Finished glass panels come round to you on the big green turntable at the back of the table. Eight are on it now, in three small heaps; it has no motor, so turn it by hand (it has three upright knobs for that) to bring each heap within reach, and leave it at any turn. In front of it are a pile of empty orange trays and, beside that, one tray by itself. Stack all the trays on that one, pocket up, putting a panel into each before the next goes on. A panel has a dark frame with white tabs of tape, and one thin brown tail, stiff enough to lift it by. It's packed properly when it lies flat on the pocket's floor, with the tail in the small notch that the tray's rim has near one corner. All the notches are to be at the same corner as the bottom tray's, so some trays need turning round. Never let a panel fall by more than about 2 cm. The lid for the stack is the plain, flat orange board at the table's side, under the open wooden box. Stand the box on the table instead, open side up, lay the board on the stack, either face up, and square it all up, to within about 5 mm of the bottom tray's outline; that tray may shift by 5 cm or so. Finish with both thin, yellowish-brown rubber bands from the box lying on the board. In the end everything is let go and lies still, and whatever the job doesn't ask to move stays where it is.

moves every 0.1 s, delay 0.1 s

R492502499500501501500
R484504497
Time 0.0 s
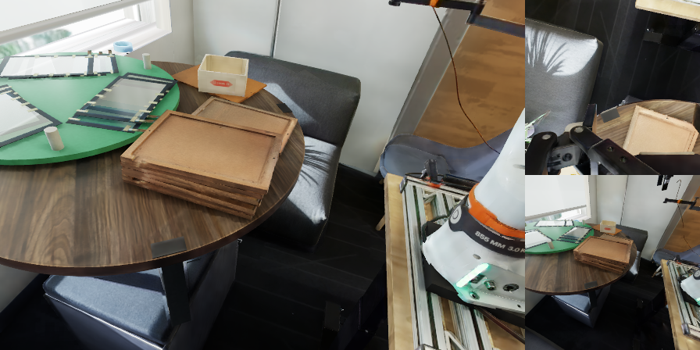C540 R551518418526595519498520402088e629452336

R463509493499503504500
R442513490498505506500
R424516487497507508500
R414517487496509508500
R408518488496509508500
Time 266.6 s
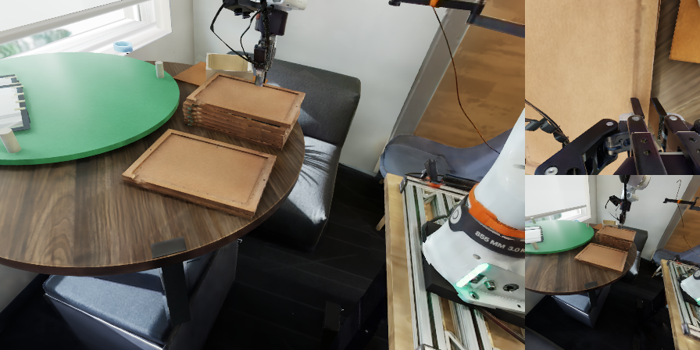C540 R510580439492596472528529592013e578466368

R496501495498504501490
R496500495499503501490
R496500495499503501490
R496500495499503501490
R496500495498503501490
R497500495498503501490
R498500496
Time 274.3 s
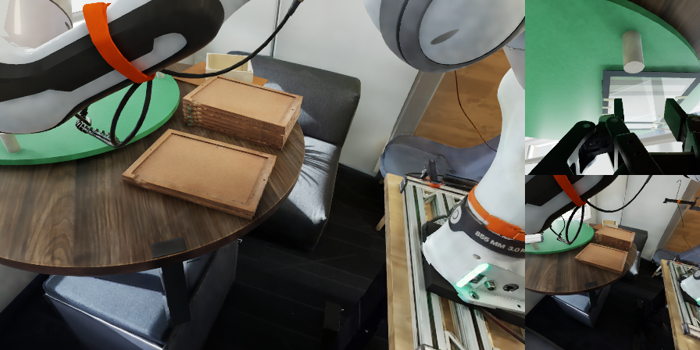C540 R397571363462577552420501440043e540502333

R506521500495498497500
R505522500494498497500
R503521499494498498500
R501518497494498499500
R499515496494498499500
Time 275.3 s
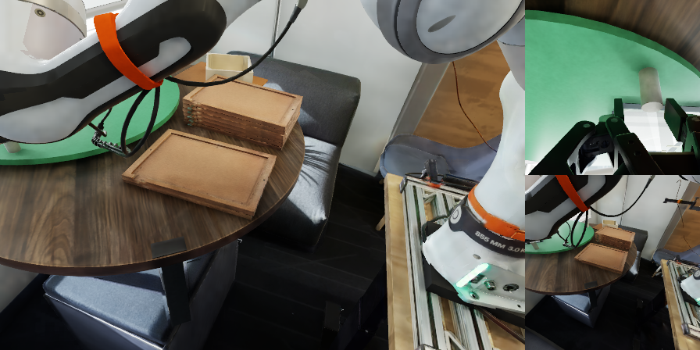C540 R401580363467582547421504439043e540502336

R493511498497499502500
R493508498497499502500
R492507498497499503500
R492507498497499503500
R492506498497500503500
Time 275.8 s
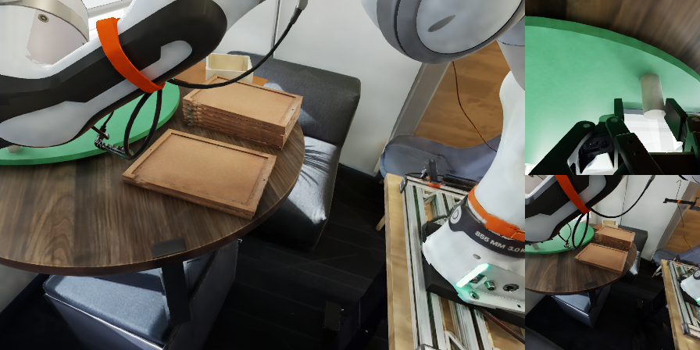C540 R401582363467582546421502438043e540502336

R493506500498500502500
R494504501
R495502502
R495500501
R496498500
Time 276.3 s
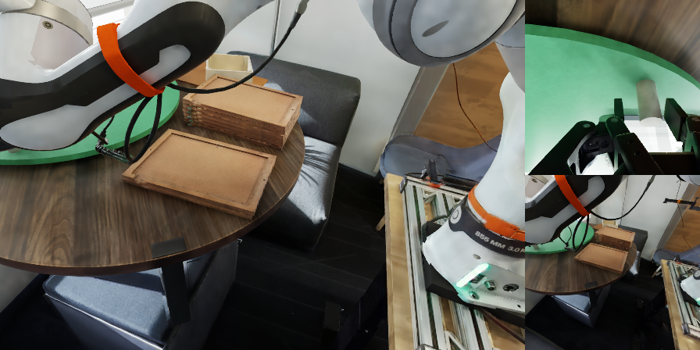C540 R400583363466583544421500438043e539503336

R496498500
R498498499
hold
hold
hold
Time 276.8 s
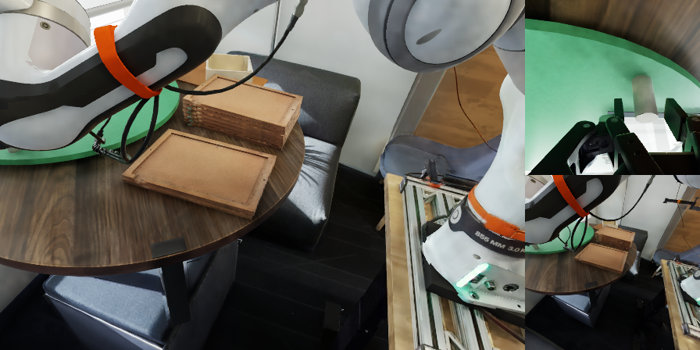C540 R399583363465582544422500438043e539504336

R502500500
R502500500
R502500500
R502500501
R502500501
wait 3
R501500500500500500460
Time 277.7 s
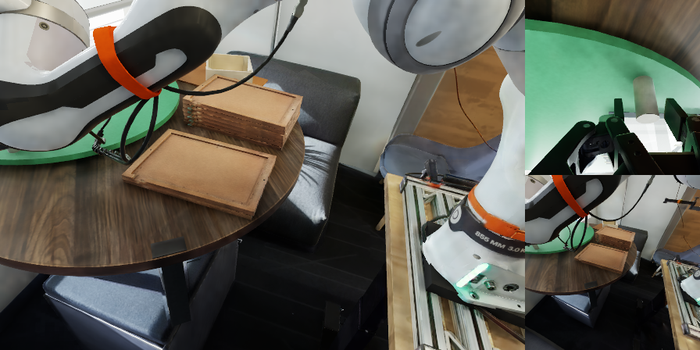C540 R399583363465582545421501438042e539504336

R501500499500500500460
R501500499500500500460
R501500500500500500468
R501500500500500500477
R501500501500500500478
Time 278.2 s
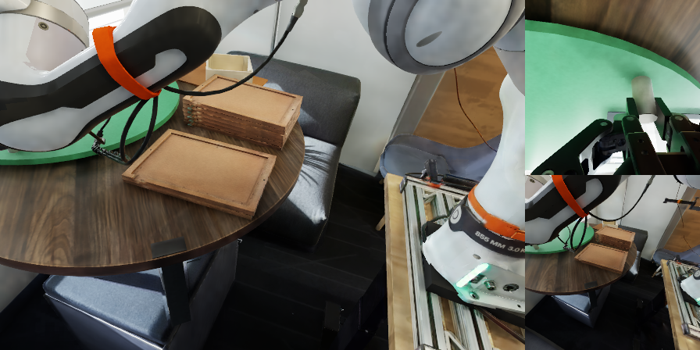C540 R399583363465582545421501438021e539503336

R501500501500500500478
R501500501500500500478
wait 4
R505500501499499499490
R509500502498498499490
R514500502497497498490
R520500503496495497490
R526501505494494495490
R532501506493493494490
R539501509492492493490
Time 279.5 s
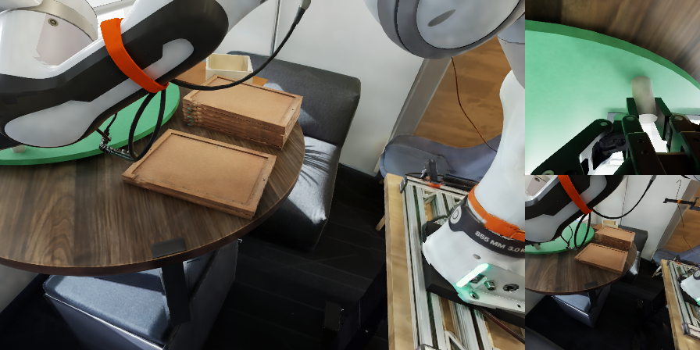C540 R402583363465584541425501434021e541499337

R545500511492492493490
R552500516491491492490
R558500520491491491490
R561500525491491491490
R563500529492491491490
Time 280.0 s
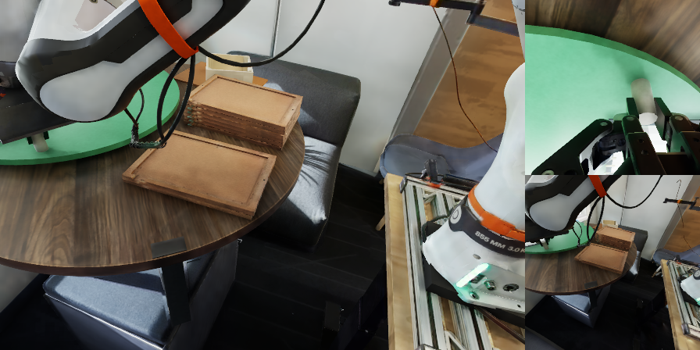C540 R415583366468591527435500424021e548487344

R562500533493491491490
R560500536494491492490
R557499540495491493490
R554499543496492493490
R550499546497492494490
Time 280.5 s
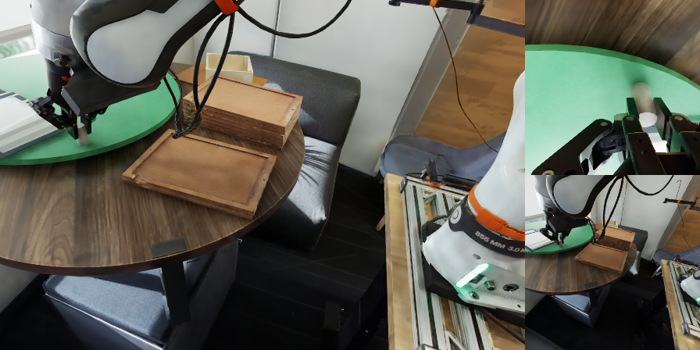C540 R429583373473595517446500416021e555478351

R547499548497492495490
R543499551498492495490
R540499553498492496490
R536499555499492496490
R533499557499492497490
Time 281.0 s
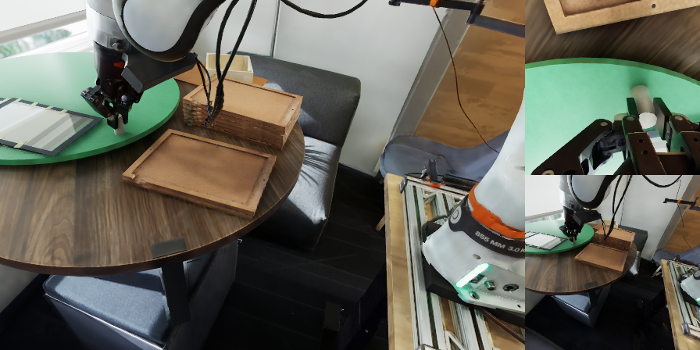C540 R442583387478597509460500408021e562473358

R529499559499492497490
R526499560500492498490
R521499561500492499490
R518499561500492500490
R513499561500492501490
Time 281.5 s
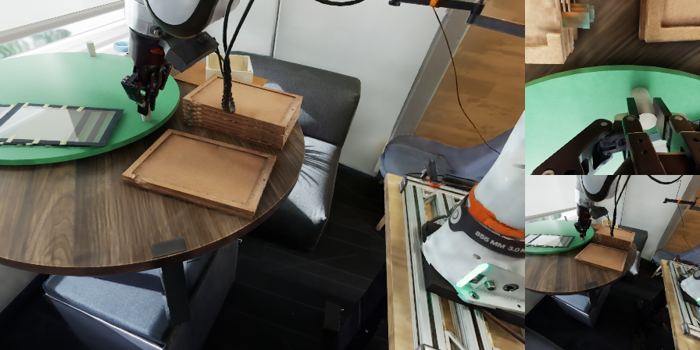C540 R450583403480598505474500404021e566473365

R509499561500492501490
R505499560500492501490
R502499561500492501490
R498499561500492502490
R495499563500492503490
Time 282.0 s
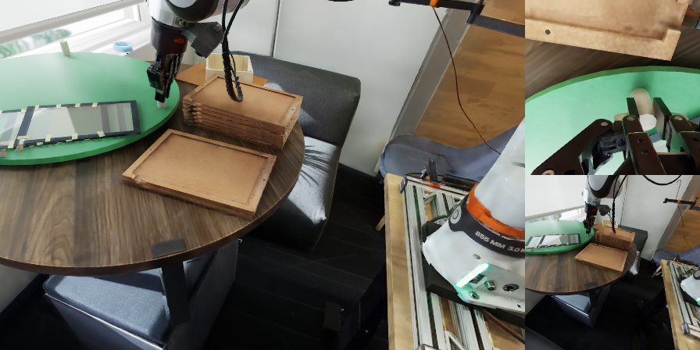C540 R453583419479598503488500401021e567475372

R491499564500492504490
R487499565500492504490
R483499565500493505490
R480499565500493506490
R481499552500496506490
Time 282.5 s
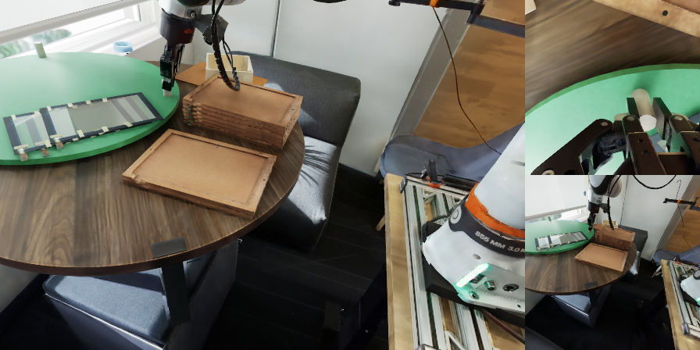C540 R451584434477597499502500400021e566482379

R479499549500497507490
R479499545500498507490
R480499539500499507490
R479499538500499507490
R479499536500500507490
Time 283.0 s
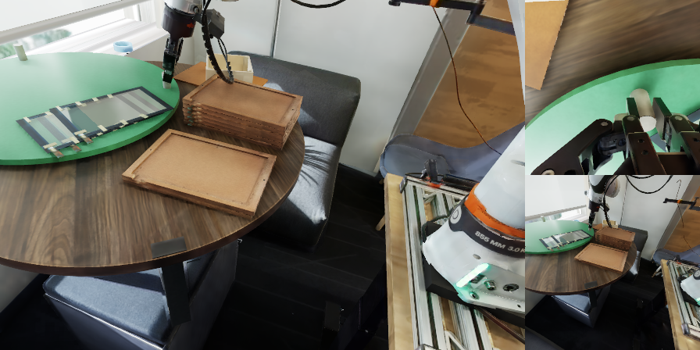C540 R449584443475597497510499400020e564488385

R479499533500500507490
R479499531500501507490
R480499529500501507490
R480499527500501507490
R482499524500502506490
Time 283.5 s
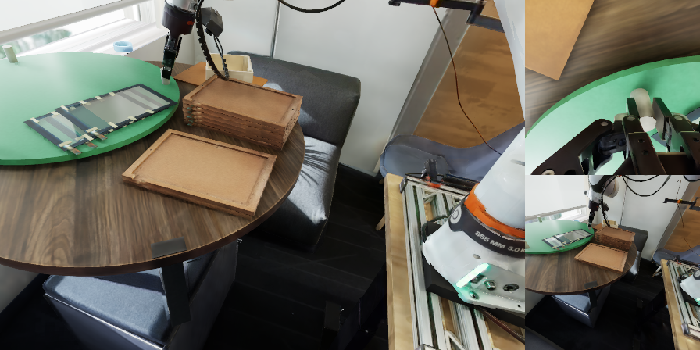C540 R447584447473596496514499401020e563492387

R481499524500503506490
R481499524500503507490
R481499523500503507490
R482499521500503507490
R484499519500504506490
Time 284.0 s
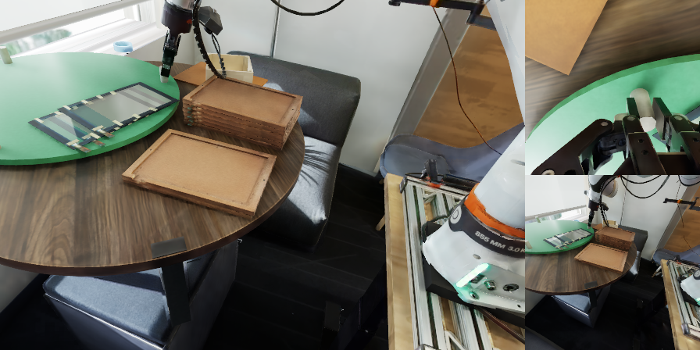C540 R445584450472596495516500401020e562496389

R485499517500504506490
R485499516500504506490
R486499515500504505490
R486499515500504505490
R486499514500504505490
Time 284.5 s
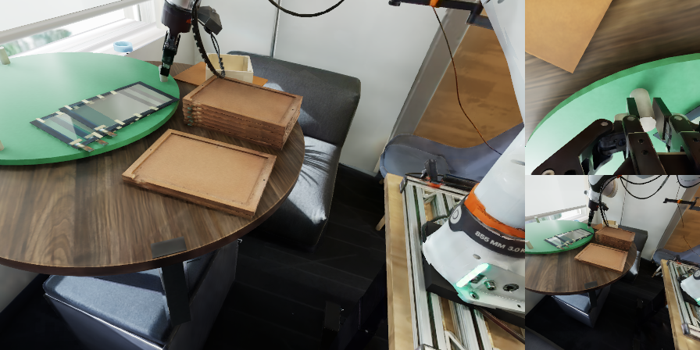C540 R445584450472596495516500401020e562496389

R486499514500504505490
R486499514500504505490
R486499514500504505490
R487499513500504505519
R487499513500504505519
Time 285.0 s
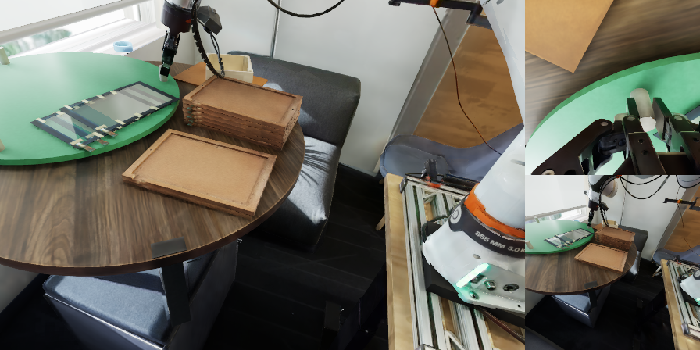C540 R445584451472596495516499401020e561497389

R487499513500504505519
R487499512500504505512
R490498509500503504500
R493498505499502503500
R496497504
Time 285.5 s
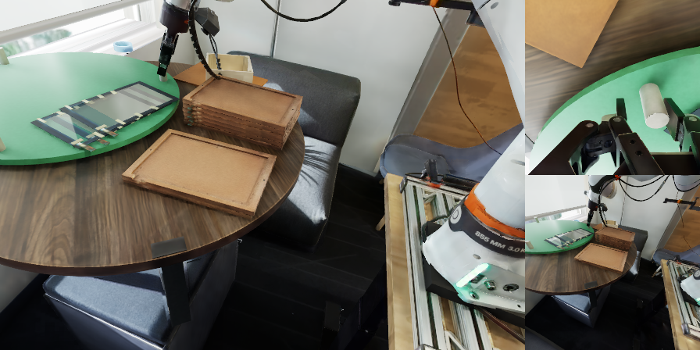C540 R442584453468595495513499401039e561500391

R497497503
R499497502
R499497501
R500497500
R500497500
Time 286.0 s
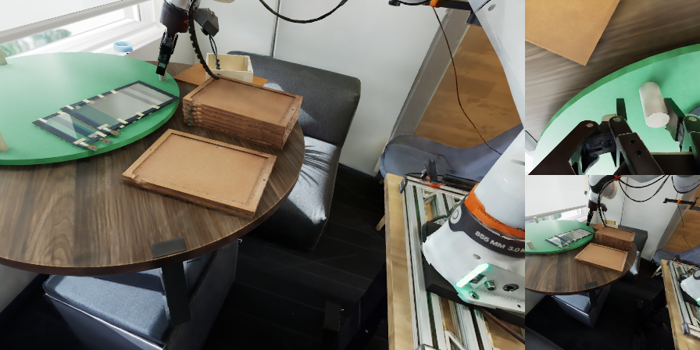C540 R441584454467594495512499401039e561501391

R500488500
R500480500
R501464500
R504451500
R507453487500503496500
R510461472498505493500
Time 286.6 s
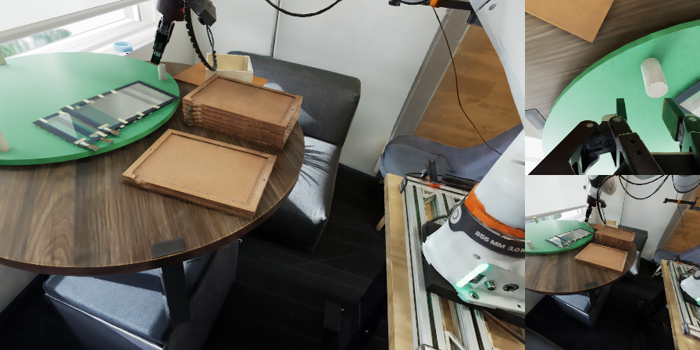C540 R438573456463593497511501401039e560499389

R510481442496511489495
R510498420494515485495
R513509405495519482493
R518512402496521480500
R524511405498522479494
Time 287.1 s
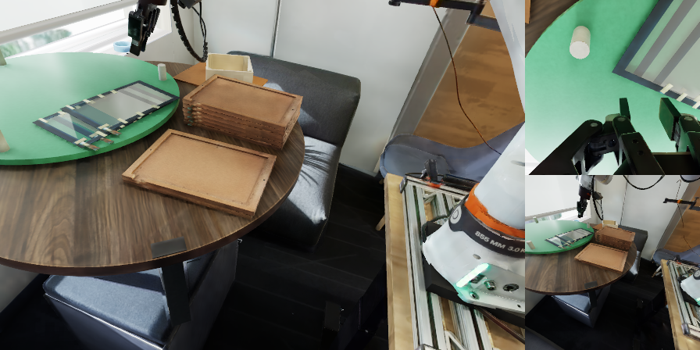C540 R432568426472596495489491401031e558490379

R528509410499523479500
R530507414500524480494
R530507417501524480500
R529507422502523481495
R527506428503522482500
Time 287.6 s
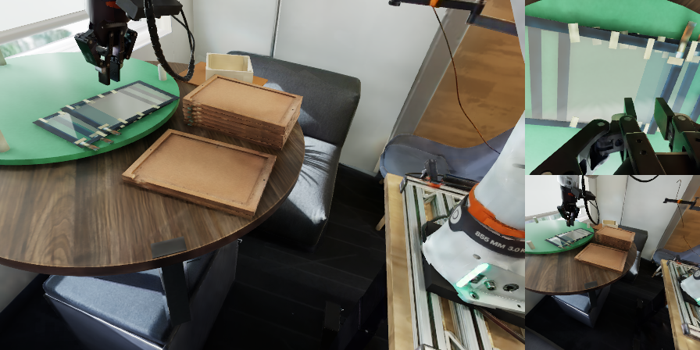C540 R431570390488599495460490409024e555485365

R526505447504517484500
R526504465505513487500
R526502488505508490500
R525500503505505492500
R525499510504502493500
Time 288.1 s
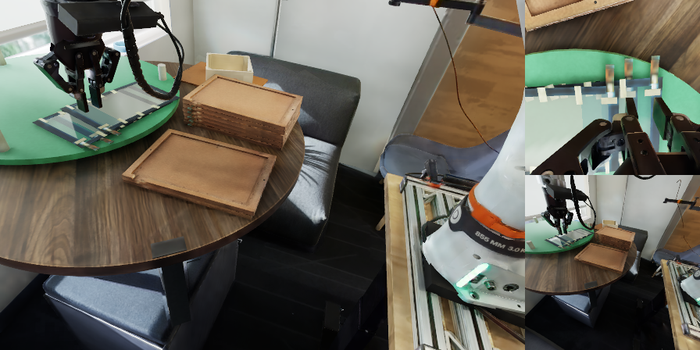C540 R432572375494600496448494415022e552484358

R525499510504501493500
R524498508504501493500
R523498506504500493500
R519498504503500495500
R514499502502500497500
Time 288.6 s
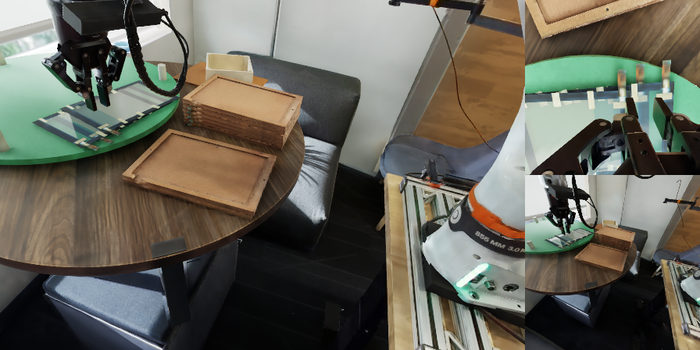C540 R435572378499600499446498416022e553483358

R509500500
R505501499
R502501499
hold
R498501500
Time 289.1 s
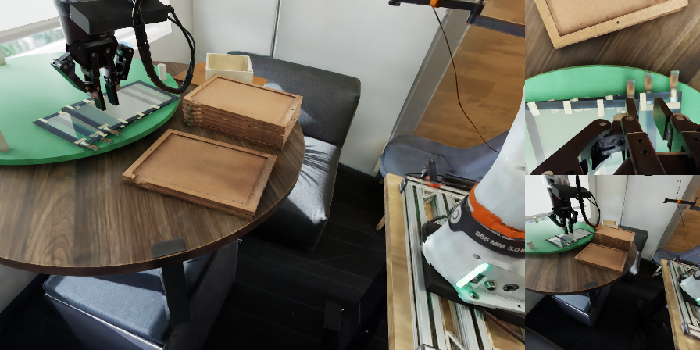C540 R439571378501600500446500416022e554481357

R497501500
R497500500
R497500500
R497500500
R497500500
R497500500
R497500500
R497500500
R497500500
R497501500
R498501500
hold
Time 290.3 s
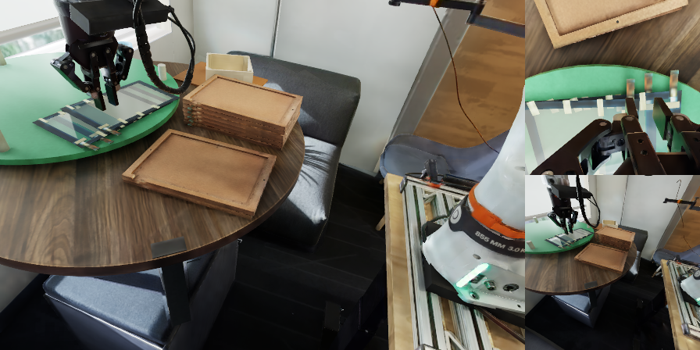C540 R438572378500600500446500416022e554482357

hold
R499507501
R500513501500499500500
R501523502
R502530503500497500500
R503531504
R503528504500497499500
R503523504
